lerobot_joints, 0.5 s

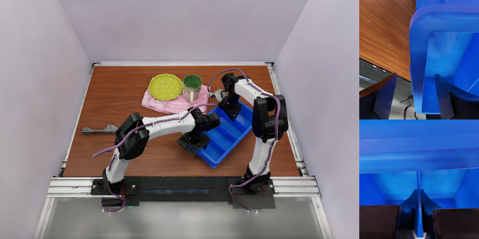R joints 12 111 83 -61 0 -32, 328 -255 52, -1 -1 -100, 70 -72 0, 3. L joints -64 118 96 -68 0 -109, 145 -74 66, -1 1 -100, 70 -71 -1, 59. Camera -202 13 947, 51 0 -86, 0 -100 0
{"right_j1.pos": 12.2, "right_j2.pos": 111.5, "right_j3.pos": 82.9, "right_j4.pos": -61.4, "right_j5.pos": 0.5, "right_j6.pos": -32.2, "right_grip.pos": 3, "left_j1.pos": -64.4, "left_j2.pos": 118.3, "left_j3.pos": 95.7, "left_j4.pos": -68.0, "left_j5.pos": -0.3, "left_j6.pos": -108.9, "left_grip.pos": 68}

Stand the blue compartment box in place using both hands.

{"right_j1.pos": 12.2, "right_j2.pos": 111.5, "right_j3.pos": 82.9, "right_j4.pos": -61.4, "right_j5.pos": 0.5, "right_j6.pos": -32.2, "right_grip.pos": 0, "left_j1.pos": -64.4, "left_j2.pos": 118.3, "left_j3.pos": 95.9, "left_j4.pos": -68.2, "left_j5.pos": -0.3, "left_j6.pos": -108.9, "left_grip.pos": 8}
